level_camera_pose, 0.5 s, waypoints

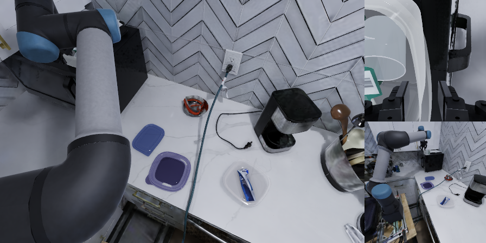R -420 436 606, -25 90 35, -40 23 -89, 28. Camera 827, 0 81 59, 100 0 0
R395609401475590535460523411028

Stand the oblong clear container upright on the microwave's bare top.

R398598397475590535460523411030
